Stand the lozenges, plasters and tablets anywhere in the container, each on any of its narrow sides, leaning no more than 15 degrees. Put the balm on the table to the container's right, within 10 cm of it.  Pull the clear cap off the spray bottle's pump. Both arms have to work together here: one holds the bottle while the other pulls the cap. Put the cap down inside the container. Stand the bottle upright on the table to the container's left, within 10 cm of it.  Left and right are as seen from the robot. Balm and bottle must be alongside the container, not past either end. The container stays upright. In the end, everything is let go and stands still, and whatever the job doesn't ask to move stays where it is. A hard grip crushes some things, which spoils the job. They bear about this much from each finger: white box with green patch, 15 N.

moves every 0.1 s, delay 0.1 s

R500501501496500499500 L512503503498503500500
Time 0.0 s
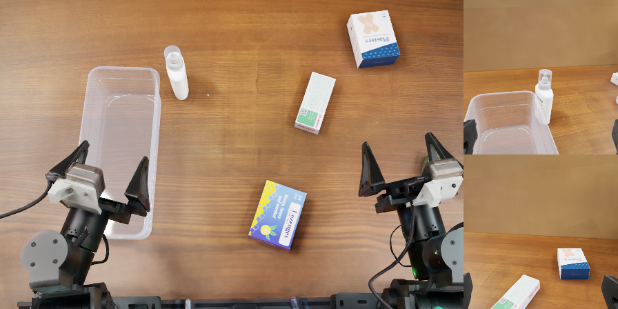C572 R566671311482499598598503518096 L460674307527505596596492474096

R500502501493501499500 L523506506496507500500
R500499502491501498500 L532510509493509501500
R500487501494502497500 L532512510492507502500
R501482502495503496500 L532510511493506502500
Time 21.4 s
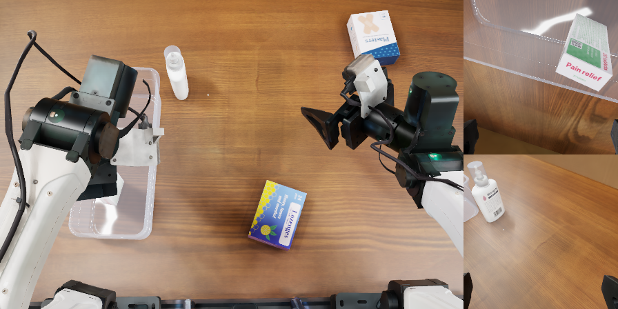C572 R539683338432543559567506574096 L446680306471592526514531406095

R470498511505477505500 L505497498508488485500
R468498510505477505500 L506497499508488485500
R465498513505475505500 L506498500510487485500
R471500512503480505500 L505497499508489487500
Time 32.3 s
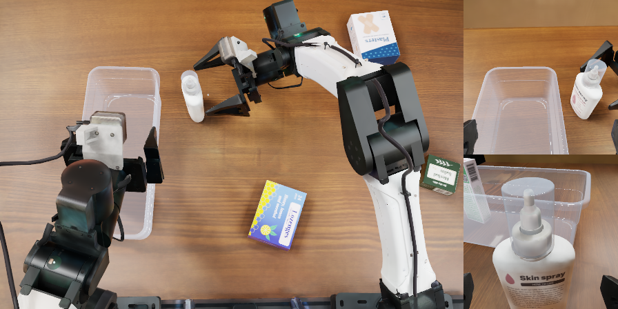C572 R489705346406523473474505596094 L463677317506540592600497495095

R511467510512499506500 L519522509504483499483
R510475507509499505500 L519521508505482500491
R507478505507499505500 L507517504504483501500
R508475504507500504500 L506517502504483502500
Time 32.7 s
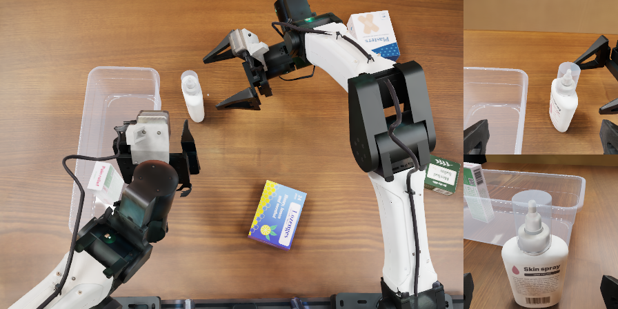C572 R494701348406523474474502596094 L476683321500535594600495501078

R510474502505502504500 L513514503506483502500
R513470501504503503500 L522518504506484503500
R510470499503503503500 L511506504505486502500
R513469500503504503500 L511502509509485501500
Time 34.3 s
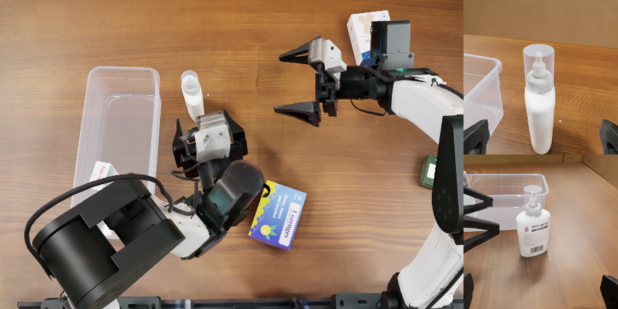C572 R526689341405527514515500599094 L490697331474519595596499526078

R531484478494520497500 L499501502
R526485481494518498500
R526484482496519498500
R528485479496522497500
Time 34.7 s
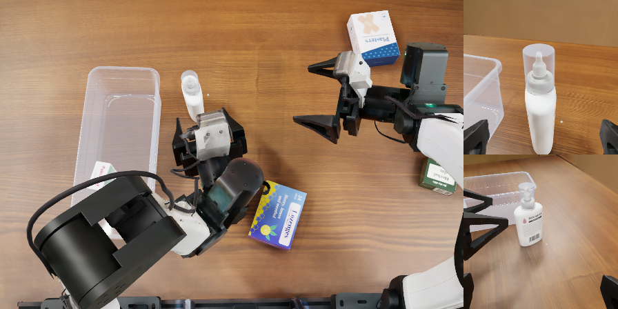C572 R534685336409530529531503595094 L490697331474519595596500527078

R522488483496518498500
R522486485498519498500
R525490482496522497500
R528489478496525497500
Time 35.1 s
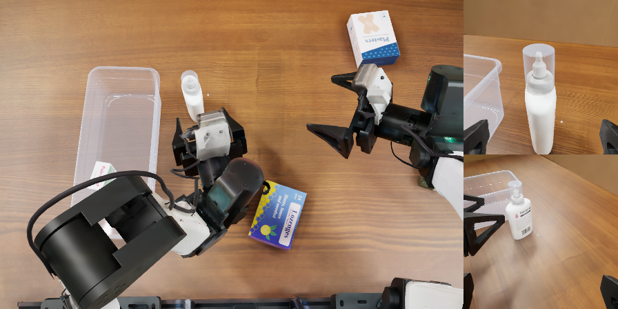C572 R541682329417533544548504588094 L490697331474519595596500527078

R529487479496527497500
R528491481495528497500
R528494483495529497500
R527496486495530497500
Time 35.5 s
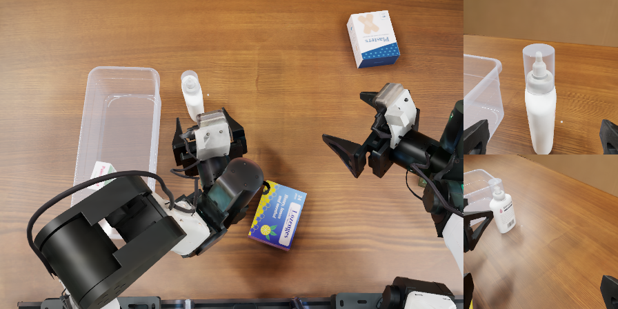C572 R548677322431538562568503574094 L490697331474519595596500527078

R528497487495530498500
R527499488495531498500
R526500489496530498500
R524496492497529498500
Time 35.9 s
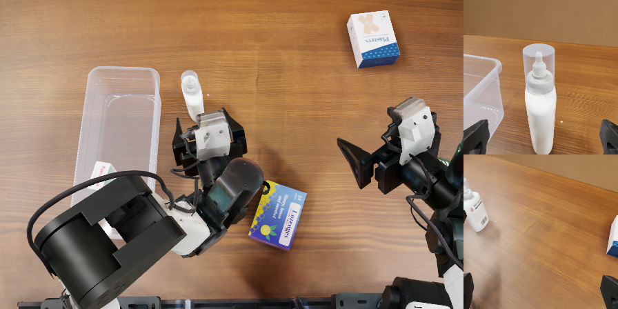C572 R556674317452542577585502552094 L490697331474519595596500527078

R524493495499527499500
R522490498500525499500
R520492498500521499500
R517495498500518499500
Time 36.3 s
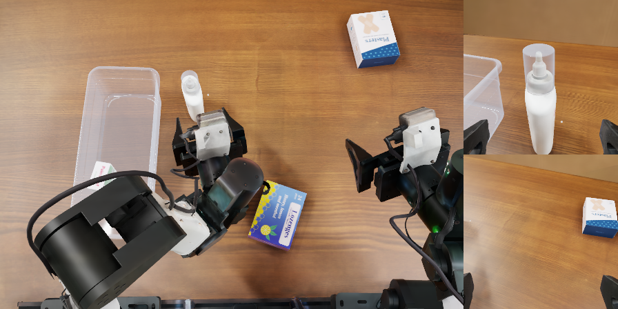C572 R561675314472548583595502531094 L490697331474519595596500527078

R515494499501515499500
R512493499502514500500
R511495498501513500500
R511496497501512500500
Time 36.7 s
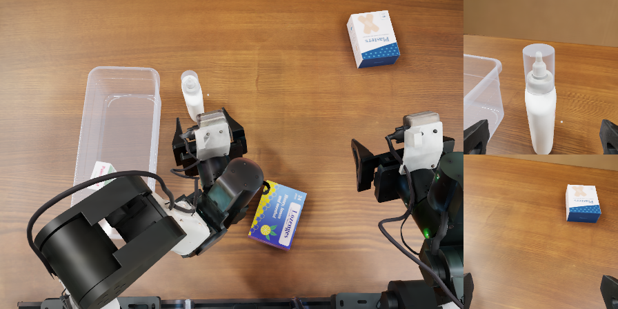C572 R563676314481551584598500521094 L490697331474519595596500527078

R510495498502510500500
R507493499503508500500
R504492499503505501500
R503493499503504501500
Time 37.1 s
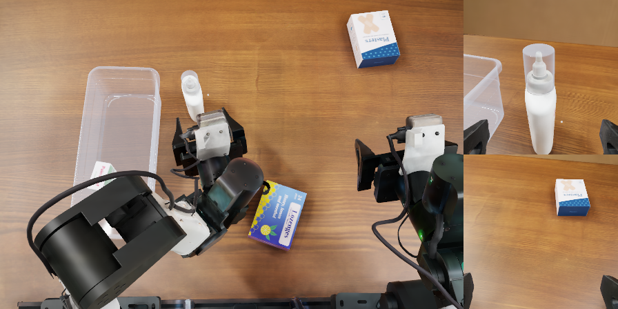C572 R565677313488552584599500514094 L490697331474519595596500527078

R503492499503503501500
R502492499504503501500
R501493500503502501500
R501496500
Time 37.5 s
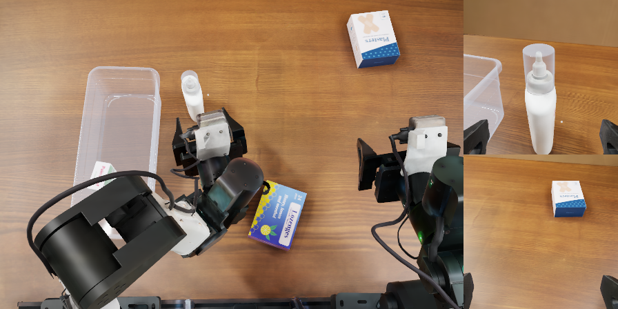C572 R566676313490551586599500512094 L490697331474519595596500527078

R501498500
R500498501
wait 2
L498505508500498500500
L496511516500496499500
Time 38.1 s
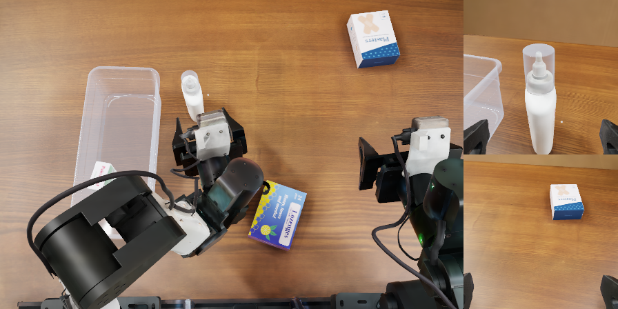C572 R566675313490549586599500511094 L490698332473519595596500527078

L494516522500494499500
L494517524500494499500
L494516522500496499500
L494515520
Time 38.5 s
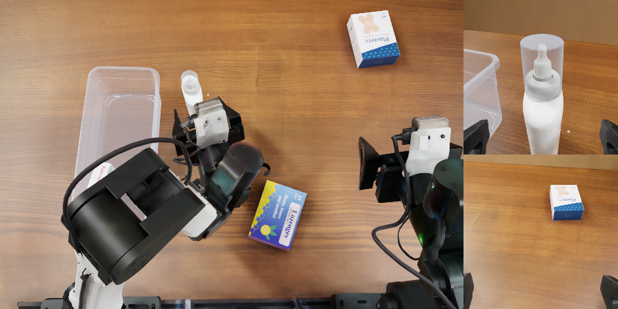C572 R566675313490549587599500511094 L487703339467519592594500534078

L495513517
L497512516
L499510513499503502500
L500508511499503502500
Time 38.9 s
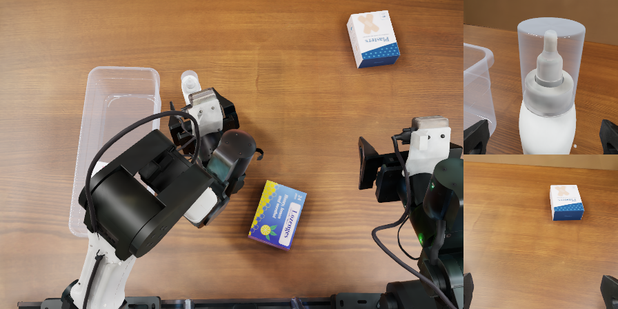C572 R566675313490549587599500511094 L485707345465519592593497536078

R495488500503496498500 L501506506498502502500
R491477501505492497500 L502503503499502502500
R483473499506485494500 L502501501499502502494
R476478497504480491500 L501502500499502502494
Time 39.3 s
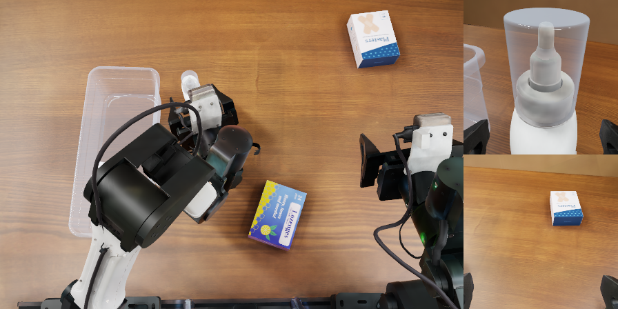C572 R565671313489546588599499513094 L485708347466519592594498535077

R471486494502475488500 L501502499499501502489
R468487493502473487500 L501502499499501501489
R467486493503472487500 L501502499499501501489
R466486493503471487500 L501501499499501501489
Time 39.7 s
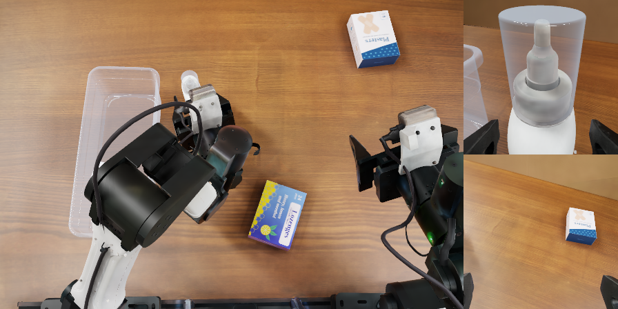C572 R557664313474545585592486536094 L485708347466519592594498535060

R466488493503471487500 L500501499499501501489
R466488492503470488500 L500501499500500501489
R467488491504470488494 L499501499500500500489
R467488491504470488494 L499501499500500500489
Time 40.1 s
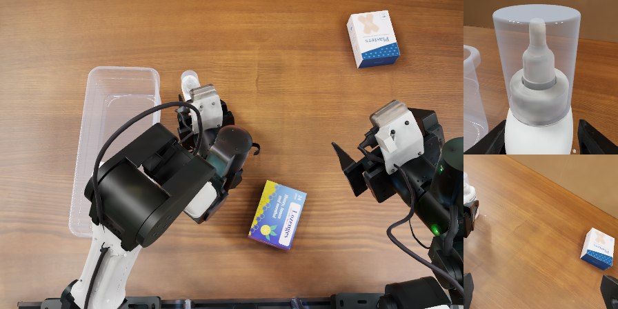C572 R550661312460547578580476555093 L485708347467519592594499534045

R468488490505470488489 L499500499500500500489
R469487490505470488489 L499500499500500500489
R470487489505470488489 L499500499500500500489
R471486489505470489489 L499500499500500500494
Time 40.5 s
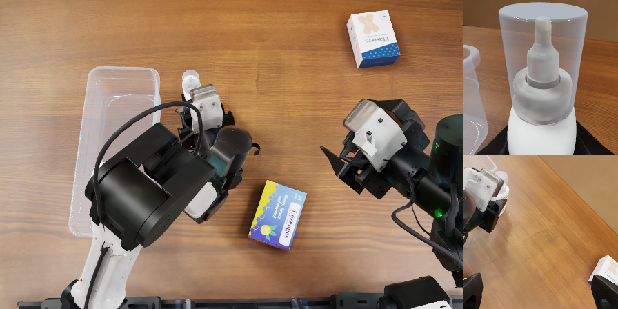C572 R540657310445553565556465575076 L485709347467519592594499534035

R472486489506470489489 L500488500501500499494
R473486489506470489489 L500476500502500498494
R474485488506469490492 L503467495503505502504
R475485489507470490500 L505460492505509504500
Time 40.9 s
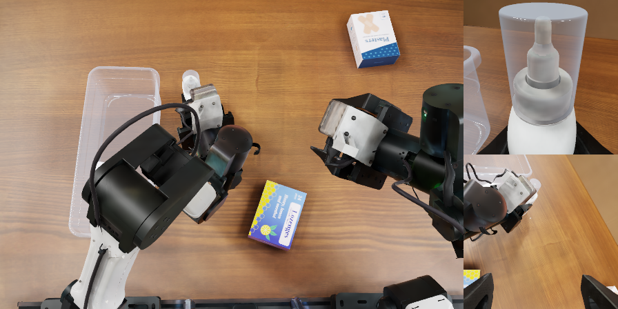C572 R534654309438559552533460585062 L485707347467520592594501533035

R476486489507470491500 L511460482505514508500
R477488489506470491500 L517464474504517512500
R483491491505477494500 L517473479502513510500
R485492491506477494500 L519476477502514511500
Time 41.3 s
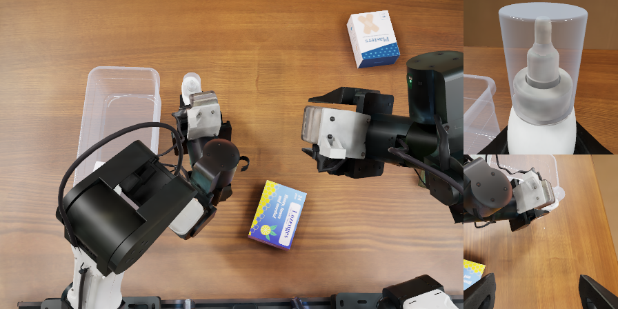C572 R528651308433565535503455589060 L487698340479514597598509519035

R485493489505476494500 L519475472503516511500
R486493491504480496500 L516478476504513509500
R486495492504479495500 L519476475504515510500
R487495491504477494500 L520477471504516512500
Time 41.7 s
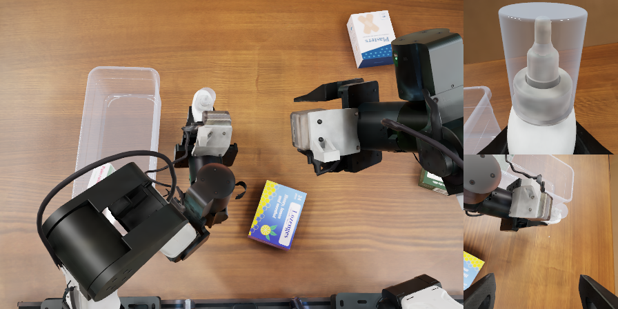C572 R525649307433569526486453587060 L491695332490512599598519508035

R489496493504480496500 L517478475504514508500
R489497493504479495500 L520476475505514509500
R490498491503477494500 L521476472504516510500
R490498493503480496500 L518478477504513508500
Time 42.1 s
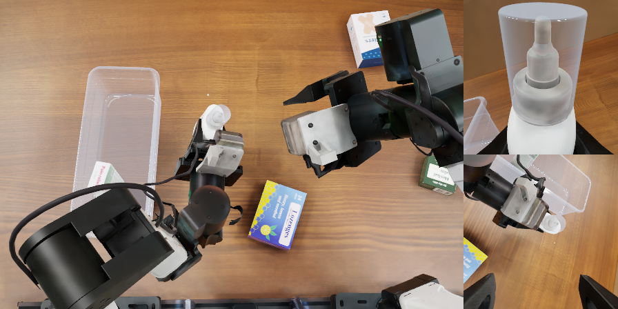C572 R523649306435574515466454582060 L496691324504511599595531493035

R492503494503480496500 L520480477504513509500
R493504492502480496500 L521485476502512511500
R493505493502480496500 L521485475502512510500
R492510495501485498500 L513484484503508504500
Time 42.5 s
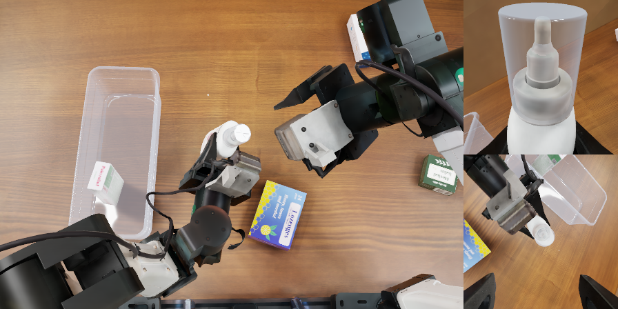C572 R522650306438579505449456574060 L502687316517511598589542480035

R491513495501490499500 L506488492502504501500
R491514495499494500500 L503493496
R493517494497497499500 L503493497
R496519493495498499500 L503492497502502498500
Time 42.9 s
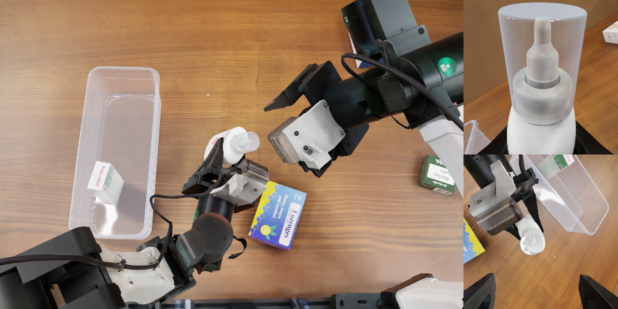C572 R519651306439579502443453567060 L504686314520511597586546477035

R497519493495498499500 L503492497502502498500
R497518493495498499500 L502493498
R496517492495499499500 L502494499
R496516492495499499500 L501497500
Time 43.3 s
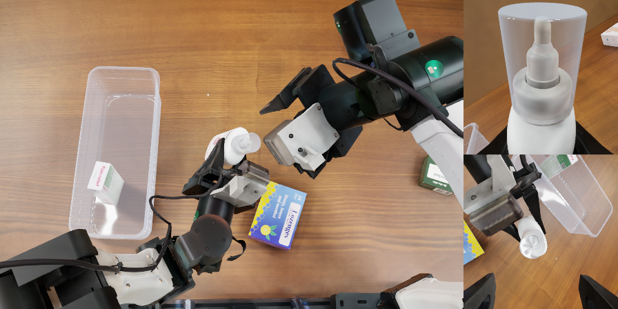C572 R518655307439579502442454567060 L504685313522510597586546476035

R498514492495499499500
R499511492495500499500
R500510492495500499500
R500509492495500499500
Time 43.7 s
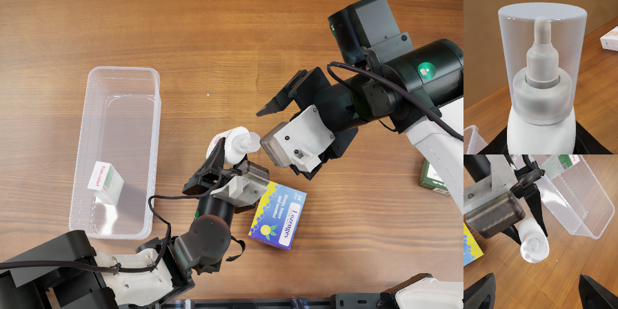C572 R517656307439579501442454567060 L504684313522509597586545476035

R500509492496499499500
R500509492496499499500
R500507494497499499500
R500503496
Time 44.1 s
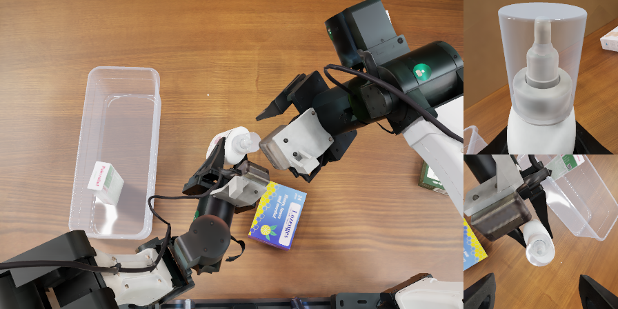C572 R517658306440580499441456568060 L504684313522509597586545476035

R500501497
R500501498
R500500498
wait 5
R494506500499501501500
R489513501499503501500
R486519502499504501500
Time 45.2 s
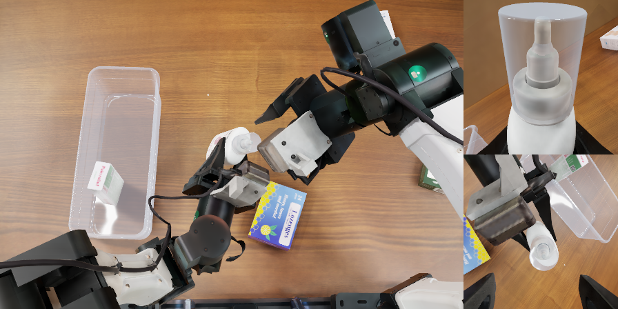C572 R515661305440580498441457568060 L504684313522509597586545476035

R486520503499505501500
R488518503499504500500
R491516504500503499500
R493513505501503499500
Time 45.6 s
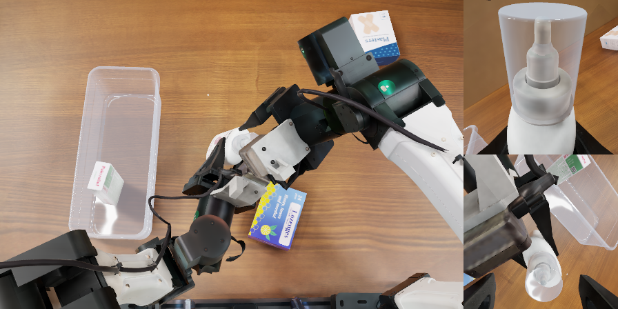C572 R511666305438579497443457570060 L504684313522509597586545476035

R495513506500503498500
R497509505
R498506504
R498505504500501499494
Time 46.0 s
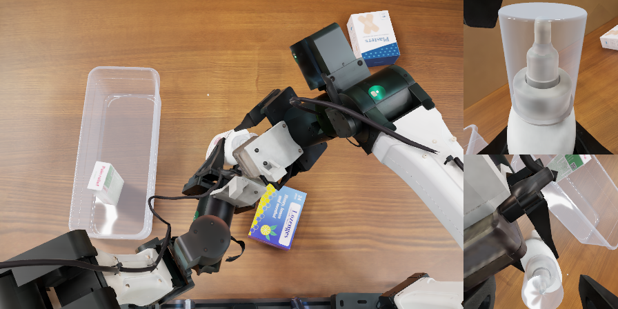C572 R510669306439579499444457571060 L504684313522509597586545476035

R498504503500501499494
R498504503500500500489
R498504504500500500489
R499504503500500500489
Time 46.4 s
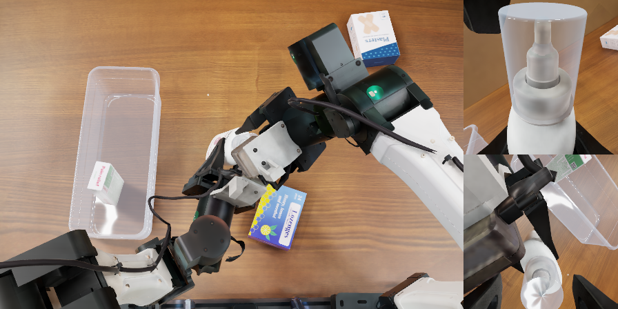C572 R509669306439579499444458571046 L504684313522509597586545476035

R500503502500500500489
R500501501501500500489
R500500501501500500489
R501500501500500500489
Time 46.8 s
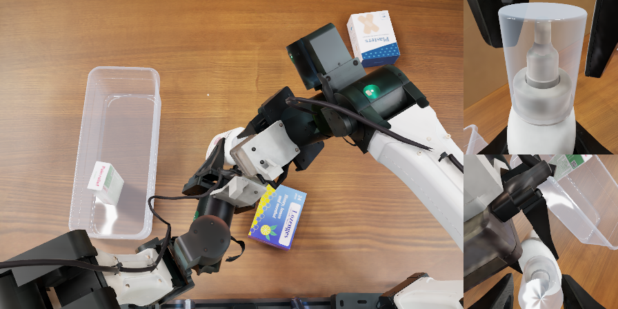C572 R509670306439579499444457571032 L504684313522509597586545476035

R501500500500500499489
R501500500500500499494
R501500500500500499494
R500486501504500502494 L496503500499498501500
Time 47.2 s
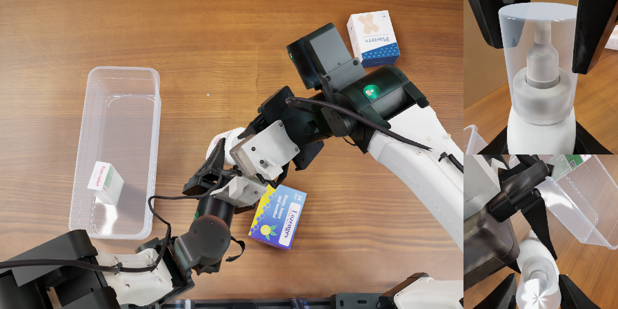C572 R509670306439579499444457571029 L504684313522509597586545476035

R498472502507500505504 L492507500498497503500
R498472502507500505500 L493506500498497503500
R498468502507500506500 L490510499498496504500
R497464501508499508500 L486513499497495505500
R497462500508499509500 L482517499497494507500
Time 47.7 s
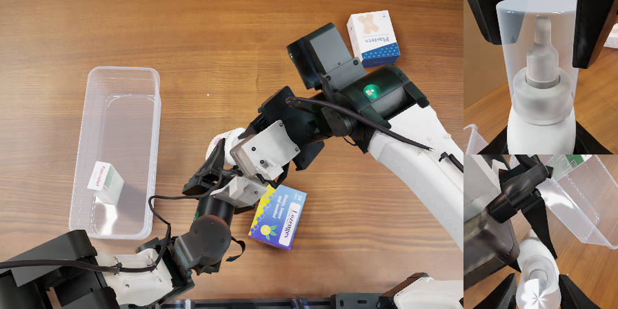C572 R509670306439579499444457571029 L504685313522510597586546476035

R497462499508499509500 L480519499496493508500
R496464499507498509500 L480520499496494509500
R496470498505498509500 L479517500497493508500
R496473498504498508500 L480517500497493507500
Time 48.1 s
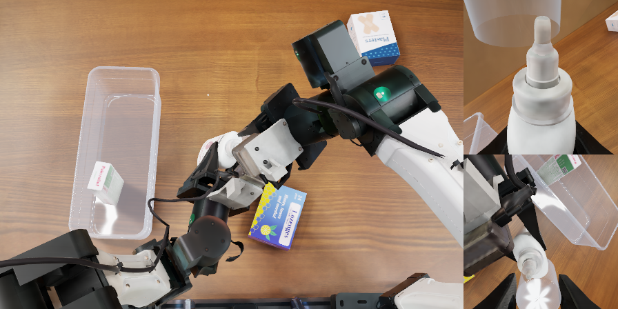C572 R508665306436577501445454569029 L501689312518514597583550478035

R497474497504498508500 L481516500497493507500
R498473498505499507500 L482514500497494506500
R498475498505499507500 L484510500498495505500
R499475499505499506500 L485510500498495505500
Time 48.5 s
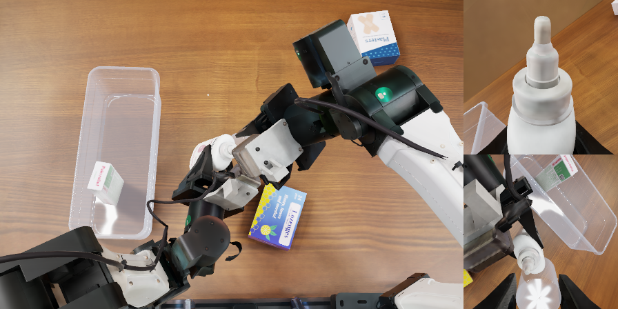C572 R508664305434575500445453569029 L498692312514517598582554479035

R499476499504499506500 L485510500498495505500
R498476499504499506500 L484512500498494505500
R498476499504499507500 L483512499498494506500
R499477500505499506500 L485510499499495505500
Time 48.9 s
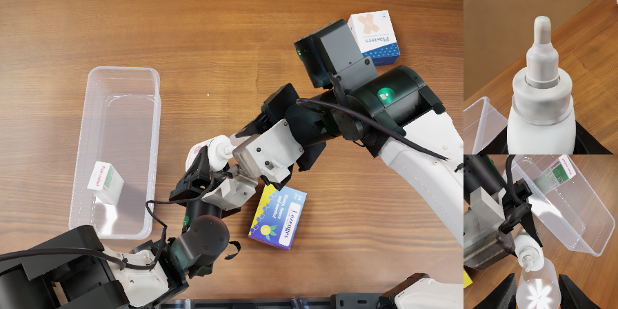C572 R508663304434575499445452569029 L496694312512518598581556480035

R499477500505500506500 L487506500499495503500
R500478500505500505500 L489505500499496503500
R500478500505500505500 L490503500500496502500
R500481501504500505500 L490502500500496502500
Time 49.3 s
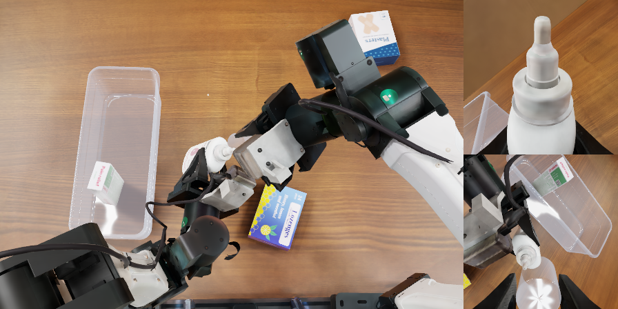C572 R507661304432573500446450568029 L495695312511519598580557480035

R500489501502500503500 L490503500500496502500
R500497501 L492502500500497501500
L494502500
L497501500
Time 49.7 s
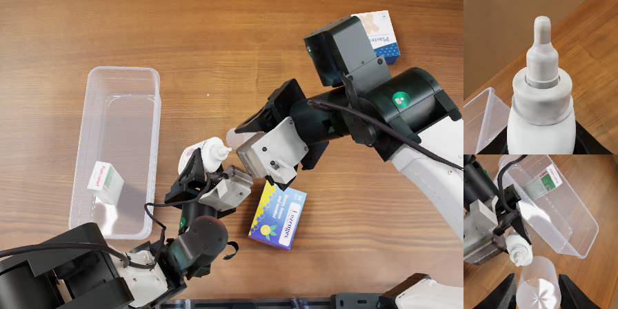C572 R507657304430571502448446566029 L493696312508519598579558482035

hold
hold
hold
L495488504501501497500
L488476508502502495500
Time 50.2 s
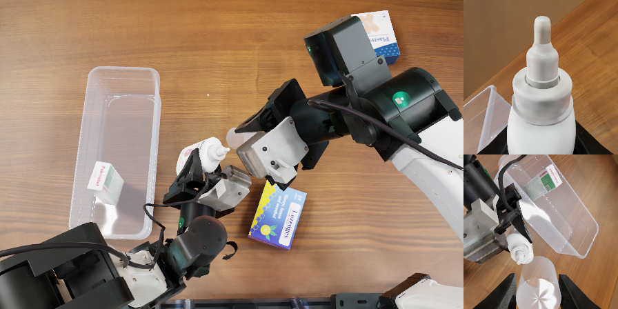C572 R507657304430571502448446566029 L492696312506520598579558483035

L488463511504504492500
L493458513505507491500
L497460513505509493500
R497500501497502499500 L495461513504510494500
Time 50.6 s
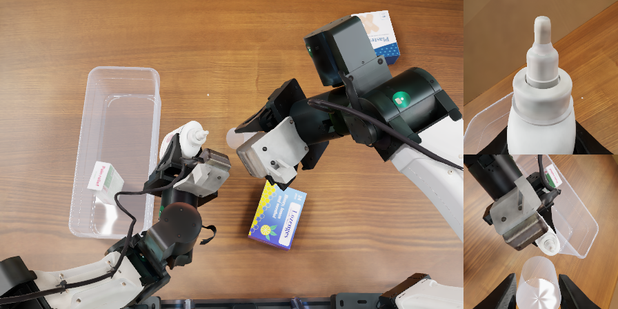C572 R507657304430571502448446566029 L483685317504516599584553488035

R494499500495504499500 L493458513504512494500
R493499500493505498500 L496456513505512493500
R482507502490507497500 L496453513507513492500
R470514502488509496500 L493455514507514493500
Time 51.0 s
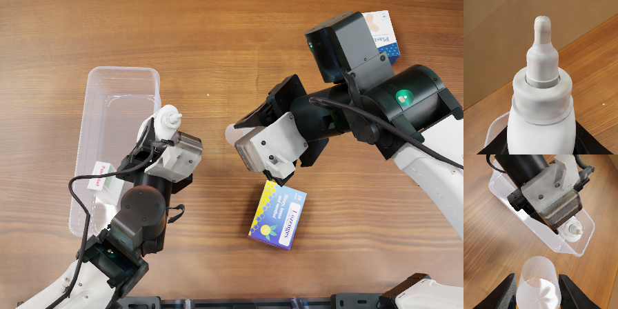C572 R506655305429570503451448570029 L475679320506516599585551487035

R462518504486510495500 L489455513506514494500
R473516504489509495500 L500460509506514495500
R472516507489511495500 L501464509506515495500
R468517509489511495500 L496470511504514496500
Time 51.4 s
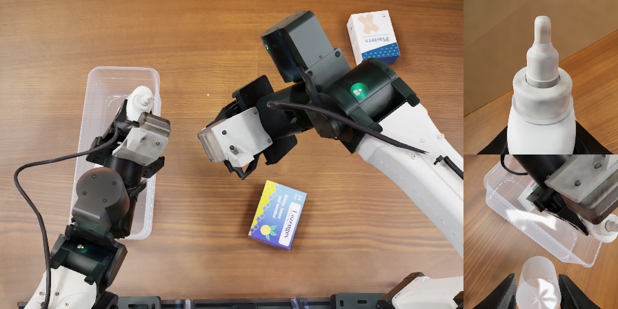C572 R496658306430572499455457578029 L466672324510514599587546485035

R460521510488512494500 L487473512503513496500
R469521508489510494500 L496473509504514496500
R470521509489511494500 L495477509504515496500
R467519511489512494500 L490480510503515496500
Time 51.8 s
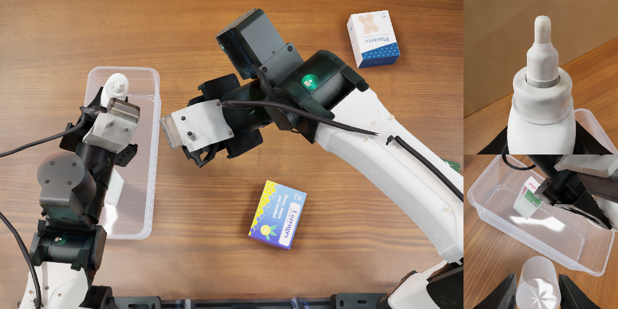C572 R486663308433574497460468586029 L457670328513515598589542482035

R460522512488513494500 L481480513504514496500
R470522508491511494500 L493476509506514497500
R471523509491511494500 L494482508505515497500
R468521511491512494500 L489488509504515496500
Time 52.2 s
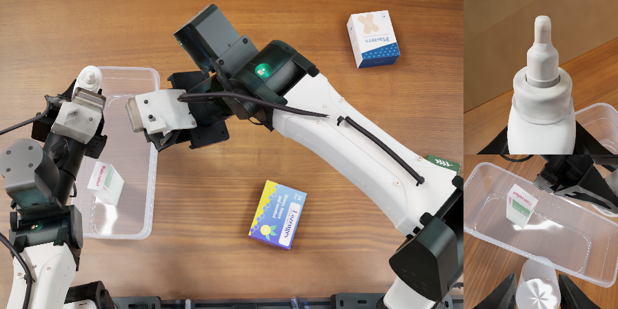C572 R476667312435576496468478592029 L447670331516515597590537479035

R461524512490513494500 L479494512503514496500
R471526506490510493500 L489492509504514497500
R472528505490510493500 L492495507503514497500
R469526507491510493500 L490499507503514496500
